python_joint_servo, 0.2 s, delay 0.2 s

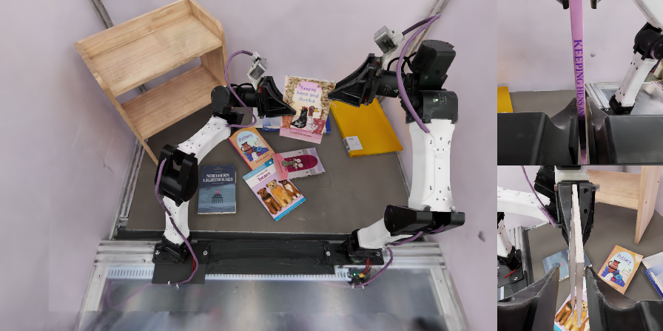R joints -2 88 116 -44 -74 -2, 318 -157 477, 30 95 -7, 92 -31 -24, 25. L joints -28 114 97 65 71 -60, 329 -63 396, -25 -94 23, -92 30 24, 5. Camera -153 45 938, 48 2 -88, 1 -100 -2
right.servo_j([-0.035, 1.532, 2.020, -0.762, -1.287, -0.037])
right.gripper.move(0.025)
left.servo_j([-0.493, 1.994, 1.685, 1.138, 1.246, -1.043])
left.gripper.move(0.005)

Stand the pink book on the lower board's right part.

right.servo_j([-0.125, 1.561, 2.111, -0.953, -1.371, -0.168])
right.gripper.move(0.032)
left.servo_j([-0.493, 1.994, 1.683, 1.138, 1.246, -1.043])
left.gripper.move(0.000)
